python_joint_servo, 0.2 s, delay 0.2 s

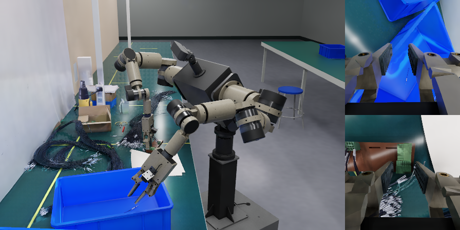R joints 42 93 130 88 -74 41 -52, 415 -189 34, -1 1 -100, 75 66 0, 34. L joints -60 60 40 -41 -142 60 -28, 822 476 218, 50 -29 -82, 35 -79 50, 26. Base. Head -21 66. Camera 1228 1358 859, -50 -80 -34, -85 53 0
right.servo_j([0.741, 1.616, 2.276, 1.535, -1.288, 0.707, -0.915])
right.gripper.move(0.034)
left.servo_j([-1.055, 1.049, 0.706, -0.710, -2.482, 1.049, -0.483])
left.gripper.move(0.026)
base.move(0.000, 0.000, 0.000)
head.move(-0.360, 1.151)

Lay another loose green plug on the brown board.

right.servo_j([0.786, 1.592, 2.317, 1.556, -1.259, 0.755, -0.939])
right.gripper.move(0.035)
head.move(-0.358, 1.153)
